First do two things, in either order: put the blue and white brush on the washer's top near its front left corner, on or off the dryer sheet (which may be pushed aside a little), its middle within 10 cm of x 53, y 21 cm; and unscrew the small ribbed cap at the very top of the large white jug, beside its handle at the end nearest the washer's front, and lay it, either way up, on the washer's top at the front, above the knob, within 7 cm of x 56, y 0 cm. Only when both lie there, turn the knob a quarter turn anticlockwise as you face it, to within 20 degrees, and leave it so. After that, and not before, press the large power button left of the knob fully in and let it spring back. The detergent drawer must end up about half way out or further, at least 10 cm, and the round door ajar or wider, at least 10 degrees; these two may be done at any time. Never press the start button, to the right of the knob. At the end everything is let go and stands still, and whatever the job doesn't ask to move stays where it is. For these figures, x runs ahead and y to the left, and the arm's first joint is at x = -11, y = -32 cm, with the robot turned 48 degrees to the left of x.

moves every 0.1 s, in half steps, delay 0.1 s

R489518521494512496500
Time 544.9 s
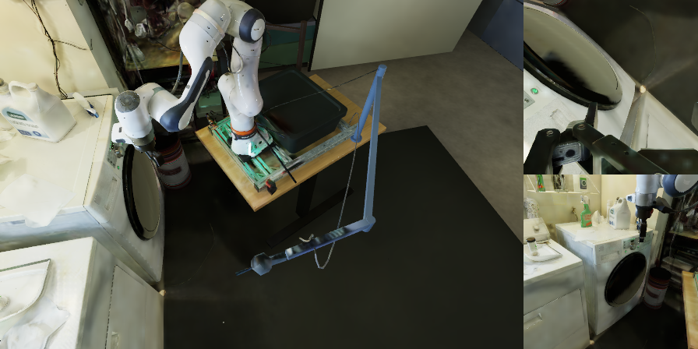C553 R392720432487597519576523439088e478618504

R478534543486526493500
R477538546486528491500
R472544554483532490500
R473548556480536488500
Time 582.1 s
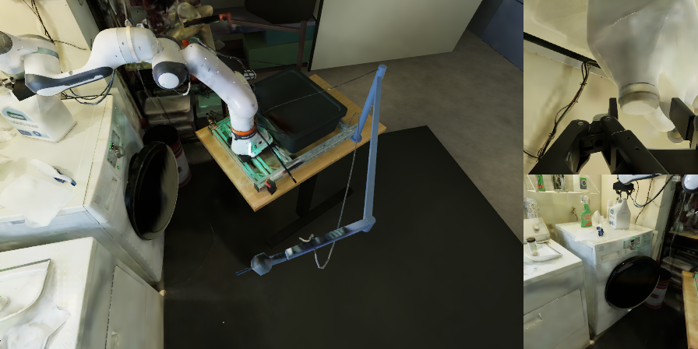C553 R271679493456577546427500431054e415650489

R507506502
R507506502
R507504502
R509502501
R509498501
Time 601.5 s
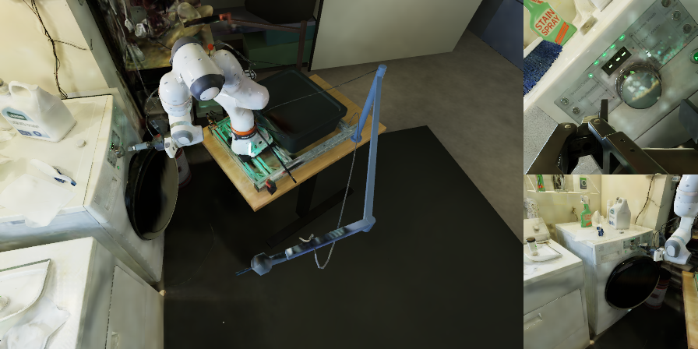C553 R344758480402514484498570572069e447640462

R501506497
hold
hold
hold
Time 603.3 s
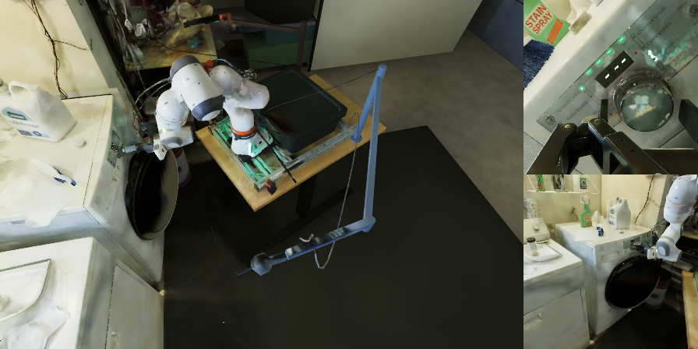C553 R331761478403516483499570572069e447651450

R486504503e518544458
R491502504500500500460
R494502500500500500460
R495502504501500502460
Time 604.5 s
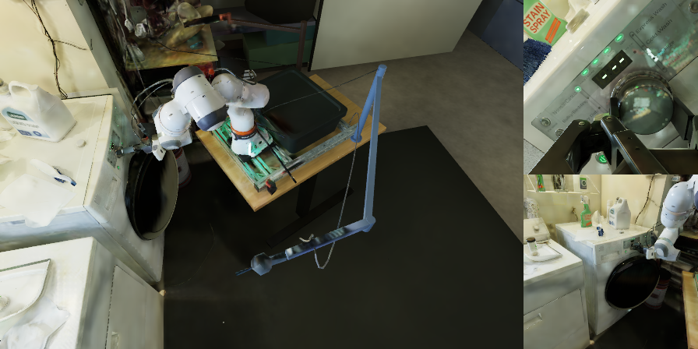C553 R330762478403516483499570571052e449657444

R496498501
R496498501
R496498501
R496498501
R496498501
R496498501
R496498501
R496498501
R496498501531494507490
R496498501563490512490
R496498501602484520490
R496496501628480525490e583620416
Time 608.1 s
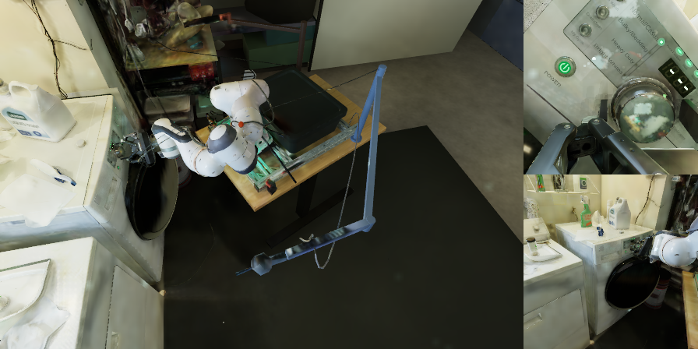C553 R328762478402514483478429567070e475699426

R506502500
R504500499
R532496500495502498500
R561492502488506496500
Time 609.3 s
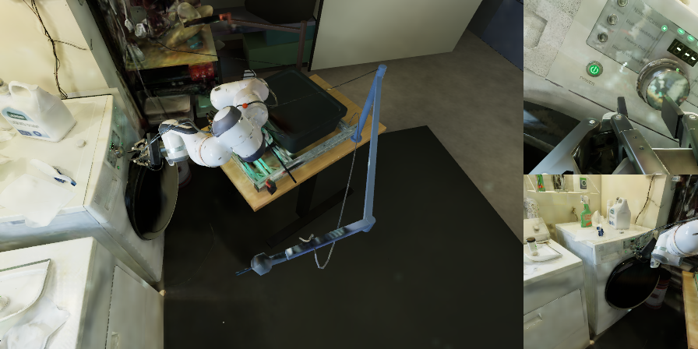C553 R341765474402520492482450585039e482682428

R505512457448530484476
R493512462450530483479
R484512465453530484488
R479510474463524487500
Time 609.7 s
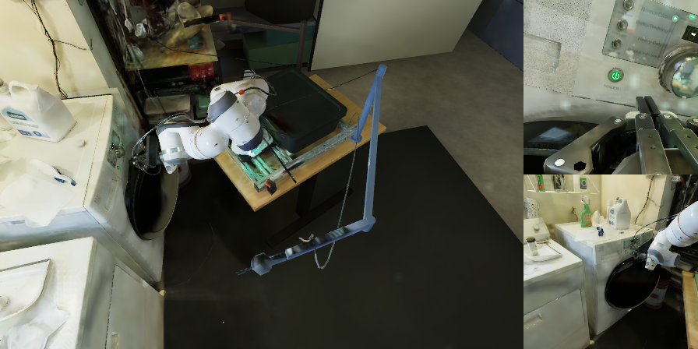C553 R343767466404527499492475596002e479669432

R475508480470520488500
R475508486475518491500e458476514
R476510488477516492500e463482510
R478512487479514491500
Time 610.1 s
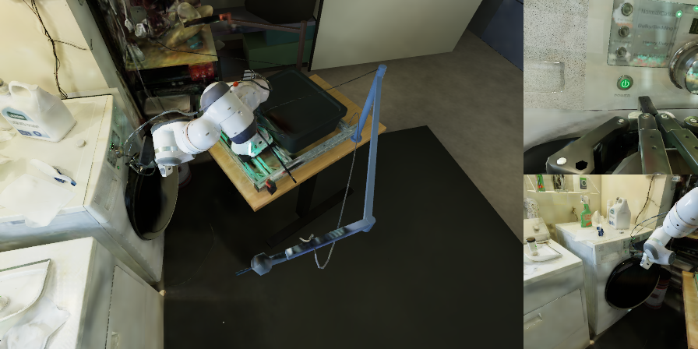C553 R340767463405531503499489599000e473663435

R481514484481512490500
R483516483481510490500
R486516486486510491500
R492518490488508492500
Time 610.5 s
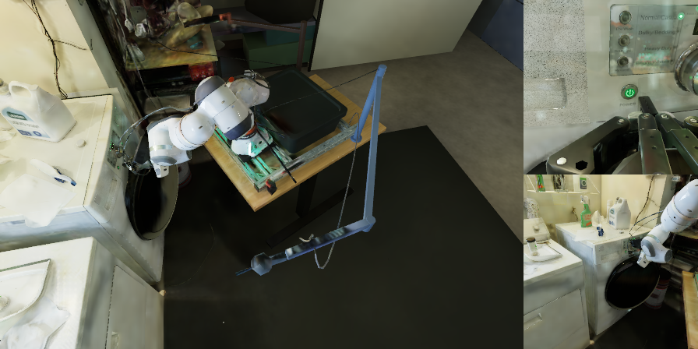C553 R338767462406533505503495600000e469660437

R495518493493506494500
R500518494494504496500
R500518494496504495500
R500516494496502495500
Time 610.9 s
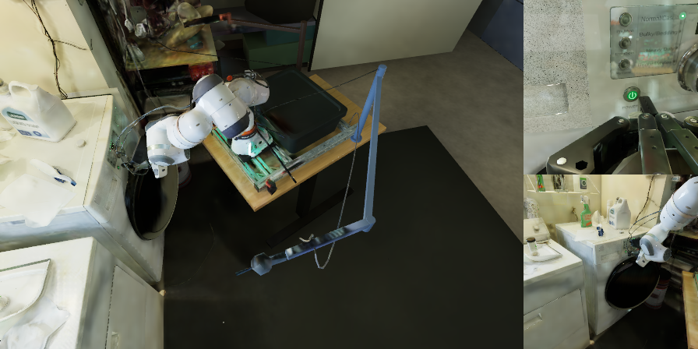C553 R337767461406535505505499600000e467659438

R499514496
R496510500
R496506501
R496504501
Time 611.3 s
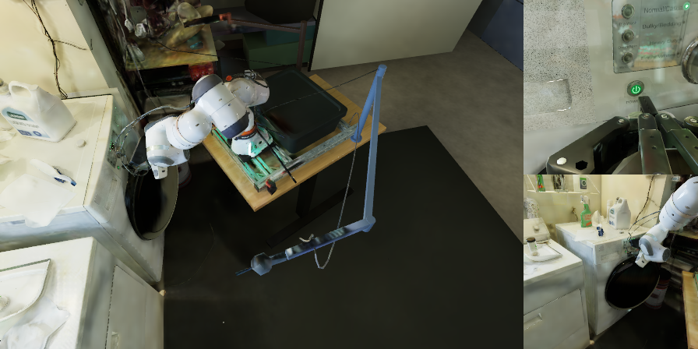C553 R337769460407536506507501600000e467659438

R498504501
hold
hold
hold
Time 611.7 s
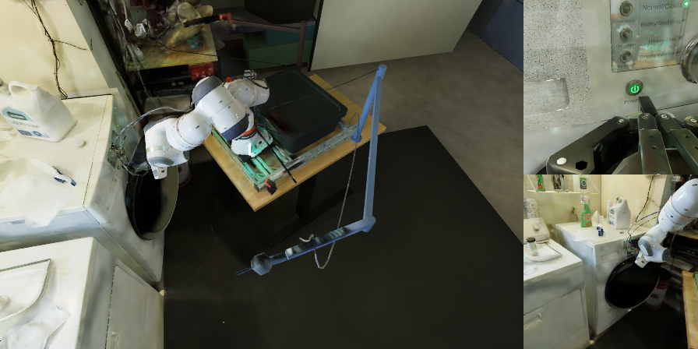C553 R337769461407536506507500600000e467660437

hold
R501496497
R501496497
R501496497
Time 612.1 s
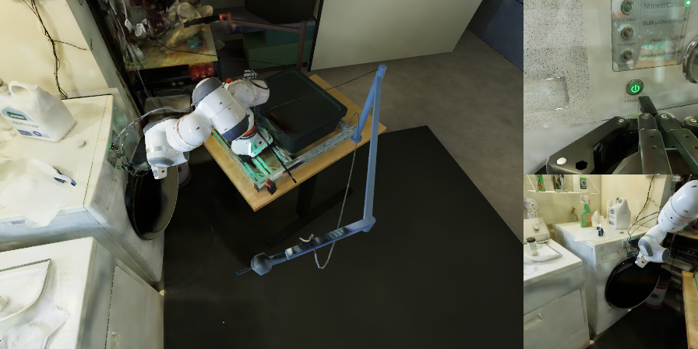C553 R337770461407536506506500600000e467661437

R502496499
R502496499
hold
hold
hold
R501496502
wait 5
R494502500
R485502500
R485502500
R480504499
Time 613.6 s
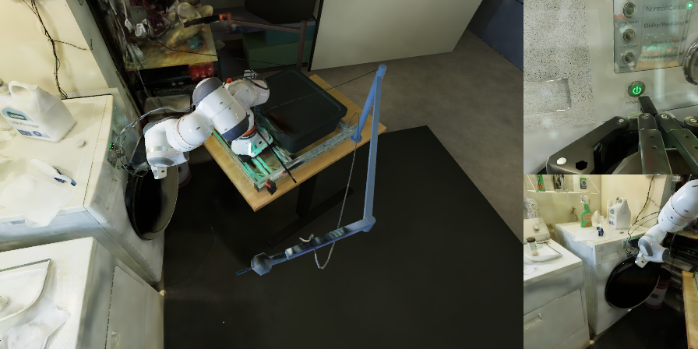C553 R336769460407536505506500600000e467661437

R476506499
R473506498
R473508498
R475512497
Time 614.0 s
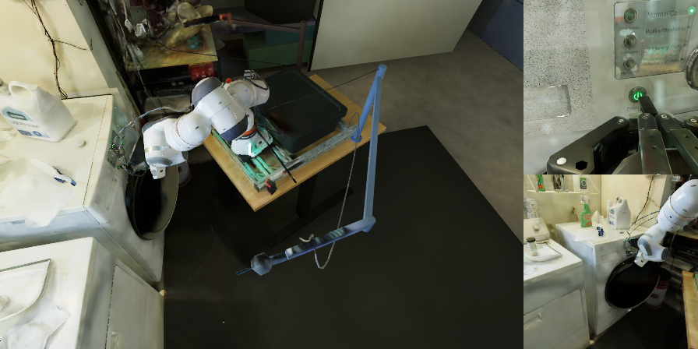C553 R335768460407536505506500600000e466661437

R475514497
R477516496
R476516494
R479516495e472508500
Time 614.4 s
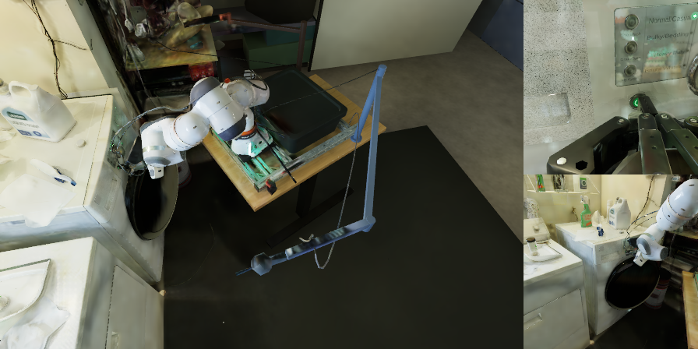C553 R333768460407536506506501600000e465661437

R479516495e473508502
R479514495
R478512494
R478508494
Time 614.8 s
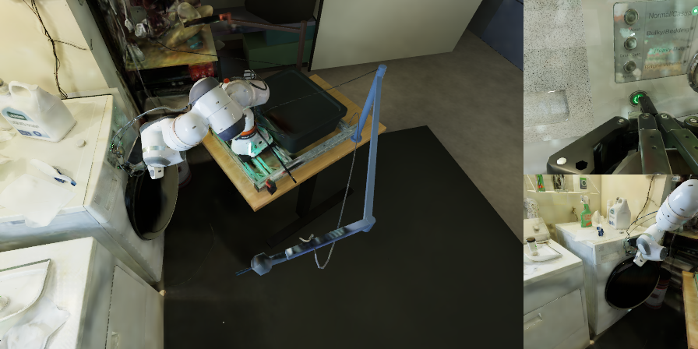C553 R333769461407537506506501600000e464661437

R478508494
R478508494
R478508494
R476506494
R476504494
R476502494
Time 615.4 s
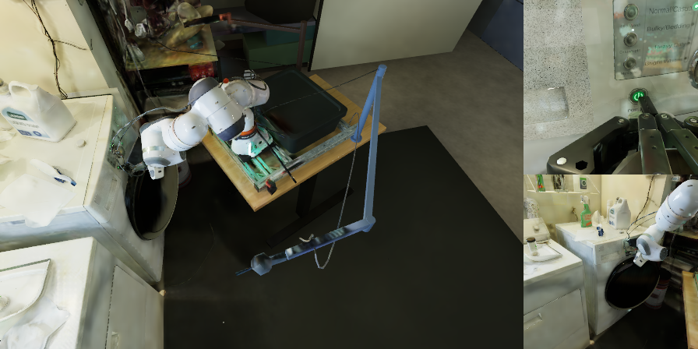C553 R333770461407537506507501600000e464661437

R476502494
R505498485
R534494476
R542492475501500502500
R547490451502502499515
R546488437501502497515
R537486430503504497513e543486505
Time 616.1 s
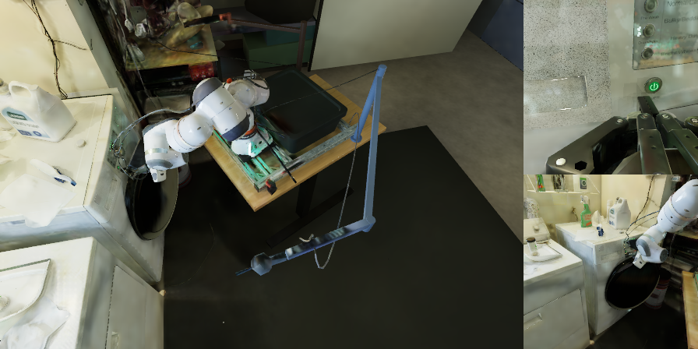C553 R337770456407537505506501600002e467661437

R529488420503502497520
R520488415503504497515
R517488412503504497514
R509490436502502499505
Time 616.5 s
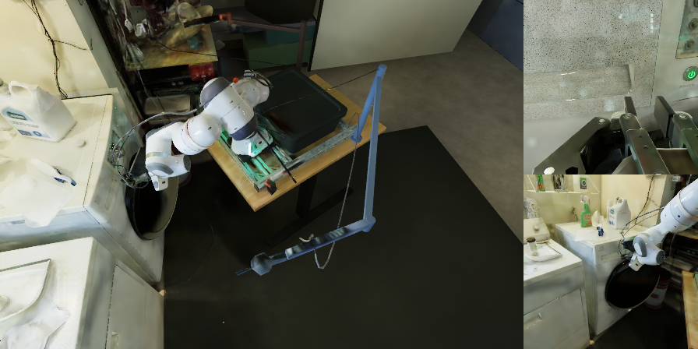C553 R342769444408539506507501600026e474661436

R508494434504502499516e524518490
R508498432504502500515
R509498419504502500513
R505498436
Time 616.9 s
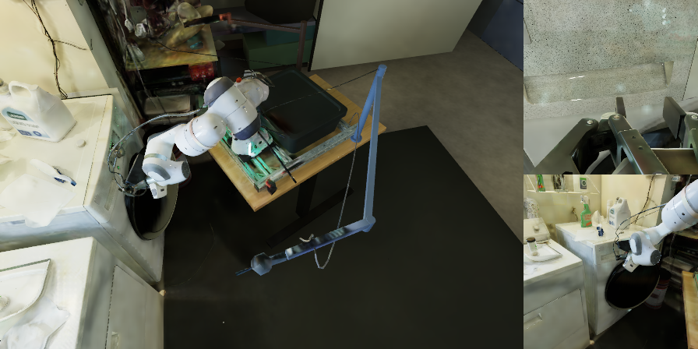C553 R344767431409541507508502600044e477661436

R505500431507500502513
R504502428506500500513
R503500415506502500512e512520491
R502500435e506514493
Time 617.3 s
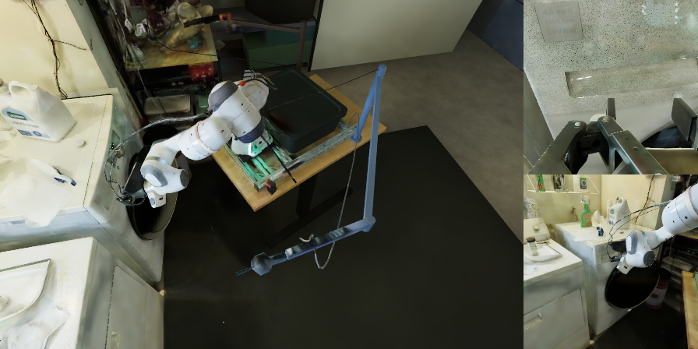C553 R346767420410542507509502600058e480663435

R500504434
R498508430
R497510422
R481512426
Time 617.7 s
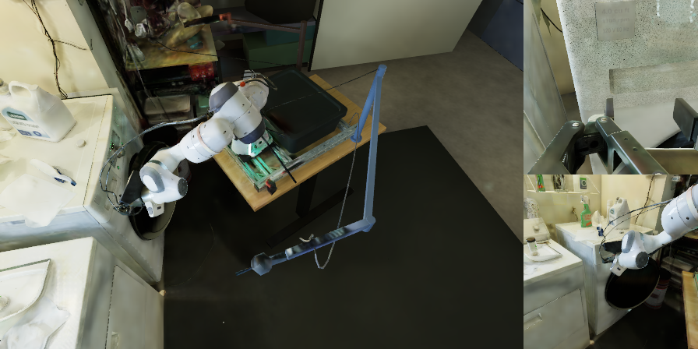C553 R346766408410543507509502600060e480664435

R469512439
R465510460
R460512479
R460512492
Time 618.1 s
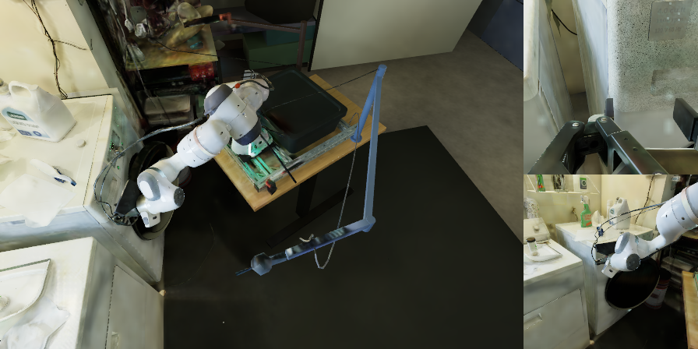C553 R343766399410543506508502600060e476665434

R465514499e464514495
R470516499
R474518500
R478516498
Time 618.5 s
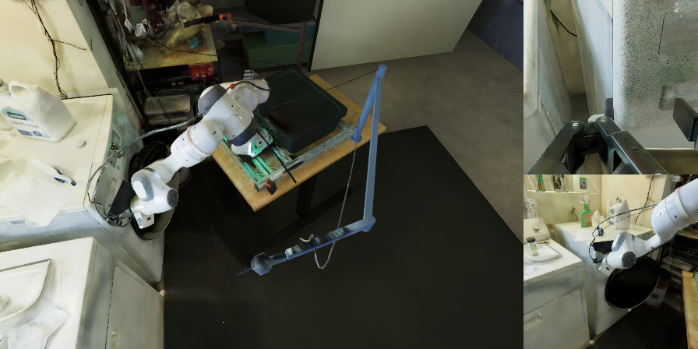C553 R338767398410543507509502600060e471666434

R480514499
R481510501
R482510503
R487512501
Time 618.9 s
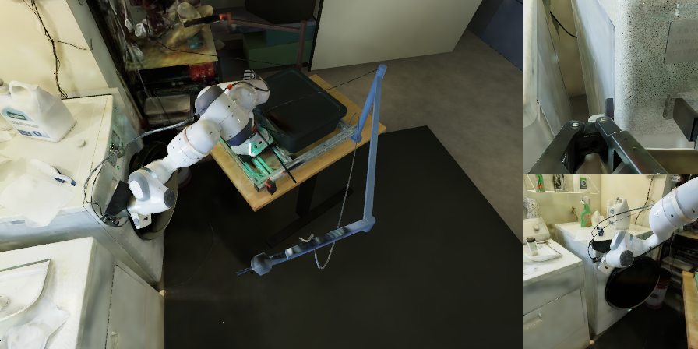C553 R336766398410543507509502600060e469666434

R492514501
R496516500
R498516501
R498516501
R496516501
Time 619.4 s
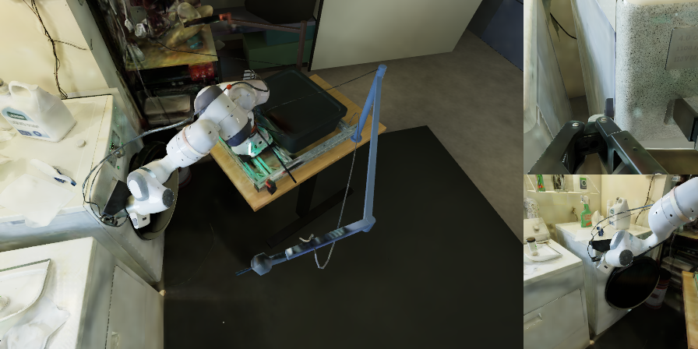C553 R335766398410543507509502600060e468666434

R497514503
R496510501
R498506501
hold
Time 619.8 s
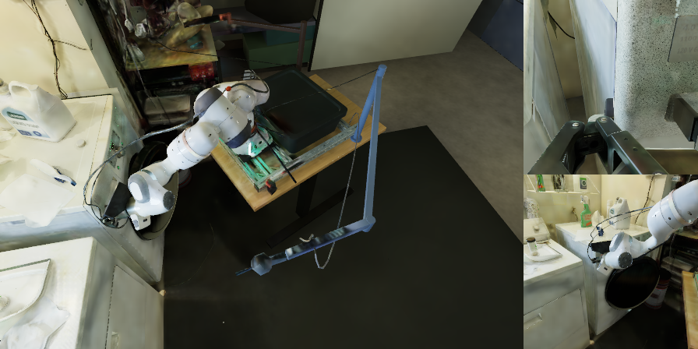C553 R334768398410542508509500600060e468668433

hold
hold
hold
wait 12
R501498502499500498460
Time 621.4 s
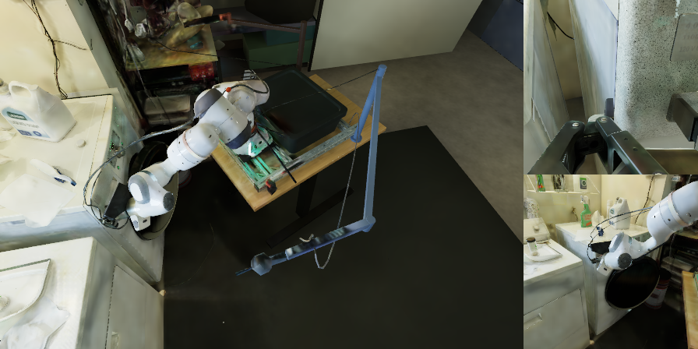C553 R334768398409542509509500600060e468668433

R501498502499500498460
R501498502499500498460
R501498502499500498460
R501500502499500498460
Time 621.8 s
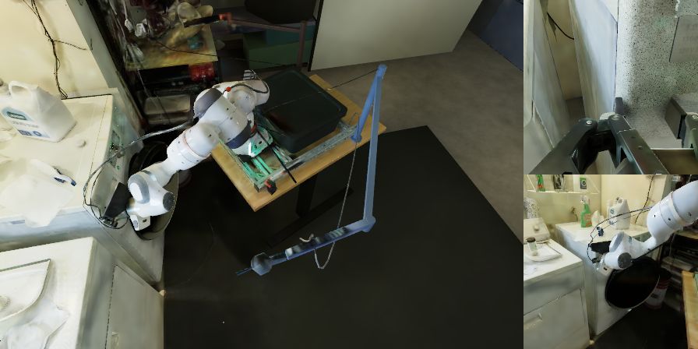C553 R334768398410542509509500600043e468668433

R501500502499500498460
R501500502499500498460
hold
hold
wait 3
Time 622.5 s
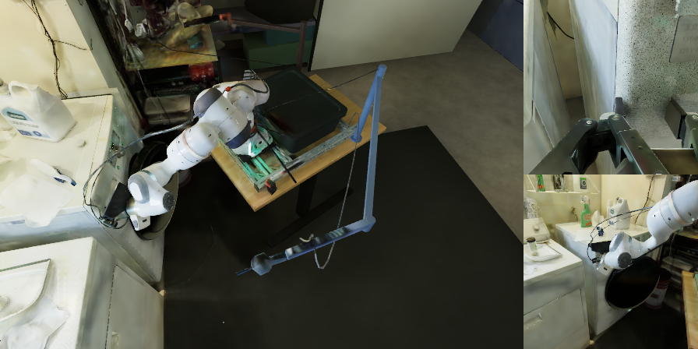C553 R334768398410542509509500600043e468668433

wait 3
R512500504
R524500506
R551500510
R577500515
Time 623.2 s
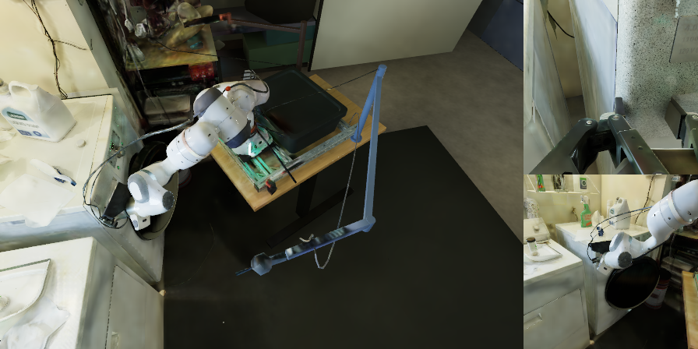C553 R335768398410543508509500600043e468667434

R602500518
R616500521
R602500520
R604500519
